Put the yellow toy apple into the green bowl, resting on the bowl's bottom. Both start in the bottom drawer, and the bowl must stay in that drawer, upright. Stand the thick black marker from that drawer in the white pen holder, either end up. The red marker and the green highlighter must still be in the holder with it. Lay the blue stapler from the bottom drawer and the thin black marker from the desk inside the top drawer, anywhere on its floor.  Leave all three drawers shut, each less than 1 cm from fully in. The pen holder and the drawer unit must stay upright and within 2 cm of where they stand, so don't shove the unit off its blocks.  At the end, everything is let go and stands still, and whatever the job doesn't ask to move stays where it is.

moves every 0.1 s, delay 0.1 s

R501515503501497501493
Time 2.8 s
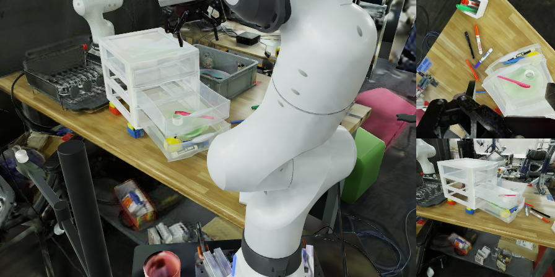C532 R495584495518597513402518500083e529515373

R503529507503493503493
R504542510504490504494
R505535507503492504500
R505536505503491505500
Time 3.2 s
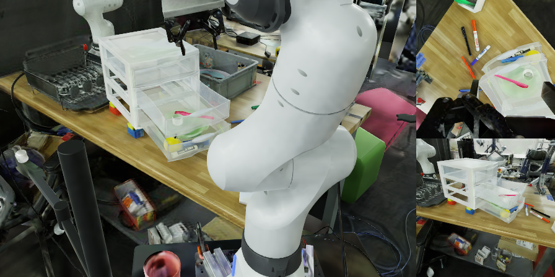C532 R496592497516597517401517495076e529515373

R503537506503490505500
R502542508504488506500
R502533505503491505500
R501535506503490505500
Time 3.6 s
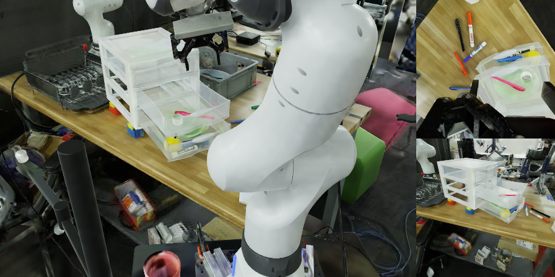C532 R497605500510597521402513486076e530515374

R501537507504490506500
R501542509504488506500
R501534507503491505500
R501536507503491505500
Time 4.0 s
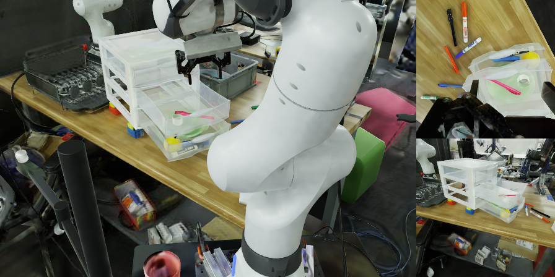C532 R499616502504597525403510477076e530514377

R500537509503490506500
R501542511504488506500
R501534509503491505500
R502536509503491505500
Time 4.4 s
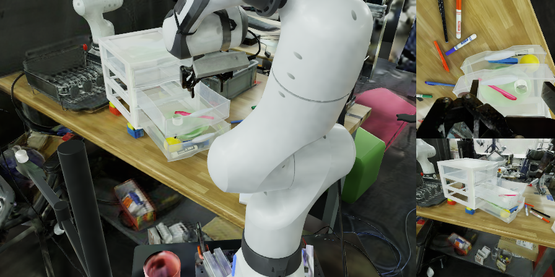C532 R499627504497596528405506469076e531514382

R501538511504490505500
R502543512504488505500
R502535510503491504500
R503537511503491503500
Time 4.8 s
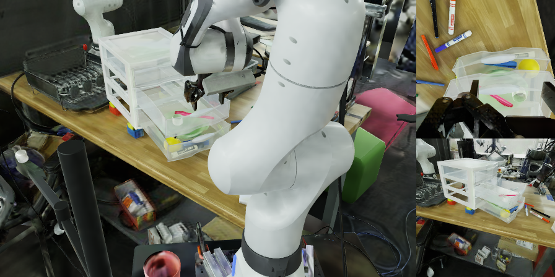C532 R500638506489595531408503460076e531514391

R502538513504490504500
R502543514505489504500
R503534512505491502500
R501533519505492501500e474511542
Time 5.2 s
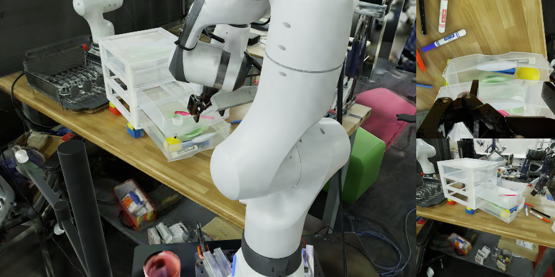C532 R500649507481593532412498453076e528515402

R499522520504494500500
R496525528504493500500
R497518526503495499500
R491516532503496499500
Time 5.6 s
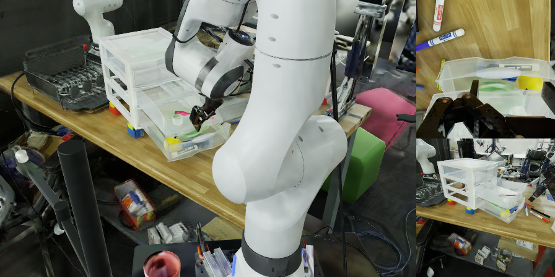C532 R500656510478592533415499448076e522518410

R484514536
R479509539
R477506539
R476504540
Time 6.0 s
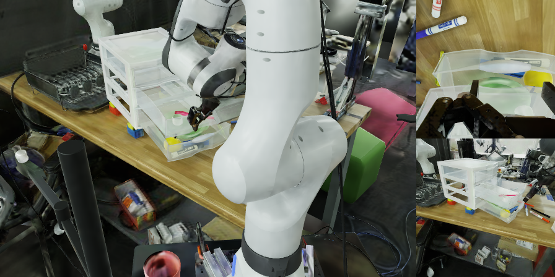C532 R496658519479591534416501446076e518521418

R476502541501500502500
R474501545503500503500
R473499549504500504500
R477499540503500504500
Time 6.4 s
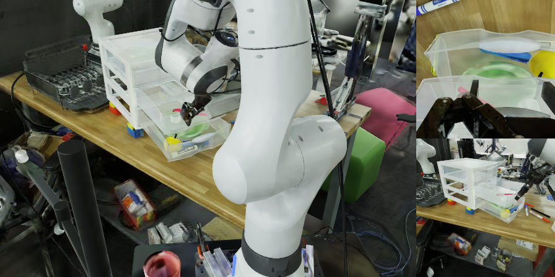C532 R491659527478591536416501446076e514524423

R476499542504500504500
R475499544505500504500
R480499537504500504500
R478499541505499504500
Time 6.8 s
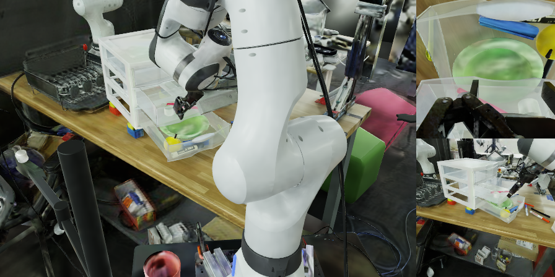C532 R484658538476589540415500447076e511528429

R476498544505499504500
R480498538504499503500
R478498542505499504500
R476497545505500504500
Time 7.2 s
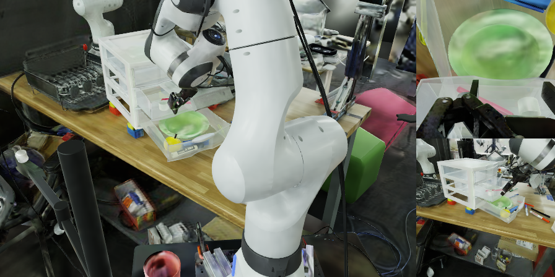C532 R479658546474587542416501446076e508532433

R480497538505500504500
R479497539505500504500
R480497539504500503500
R483497533504500503500
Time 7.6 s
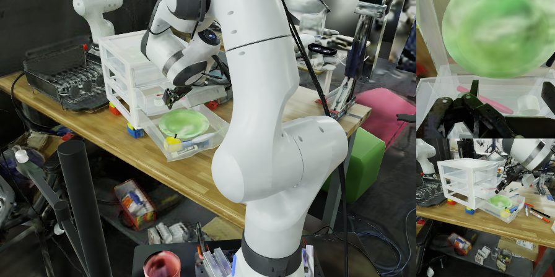C532 R474658554472584545416500446076e506536437

R483497532503500502500
R484497530502500502500
R485497528
R488497523
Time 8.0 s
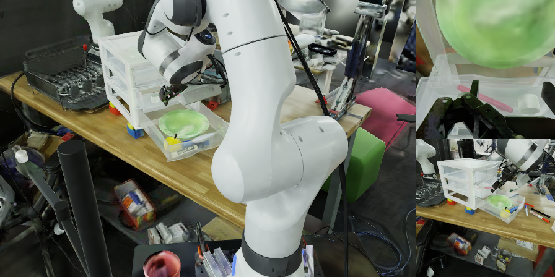C532 R470658560471583547416500446076e505539440

R490497521
R491497519
R491497519
R491497519501500501500
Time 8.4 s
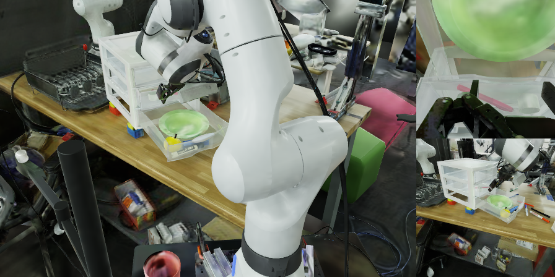C532 R468657563470583547416500446076e503541442

R491497518e498510508
R491497518
R493497516
R494497513
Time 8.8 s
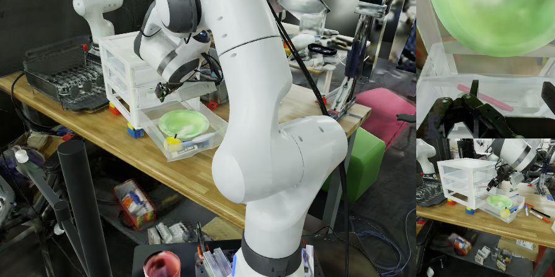C532 R466657566470583548416500446076e503543443

R496497511
R496497510
R497497509
R497497509
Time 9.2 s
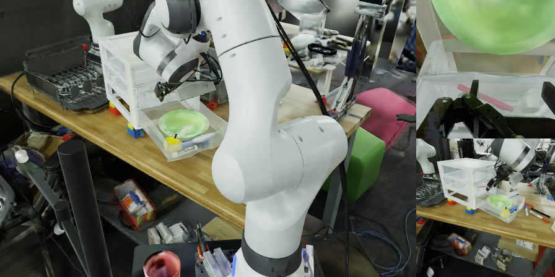C532 R466657567470583548415501447076e502543443

R497497508
R498498506
R500498504
R501499502
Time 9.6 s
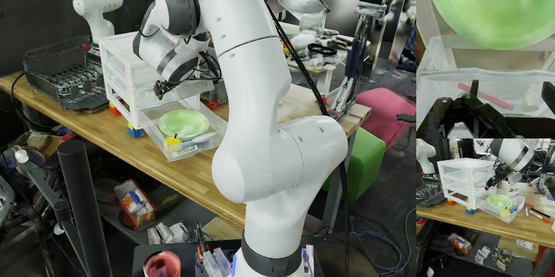C532 R465657568469582548415500447076e502544444

hold
hold
hold
R506498487498504500500
R510497472495509500500
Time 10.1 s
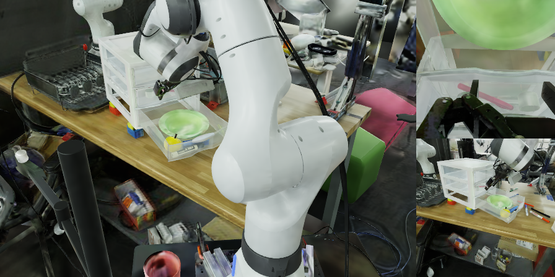C532 R465657568469582548415499447076e502544444

R514496458493513499500
R514496445490518499489
R513495437487521499489
R511495437486524499491
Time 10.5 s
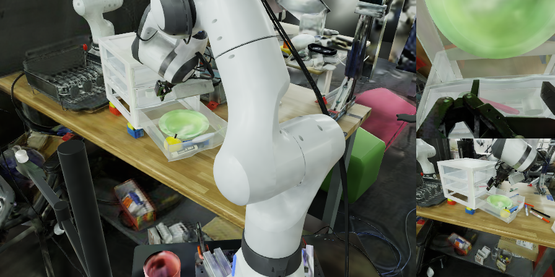C532 R468657562477586546408496461065e498541439

R510497438485524499500
R510499442484525500500
R510500446484526501500
R510501449484526501500
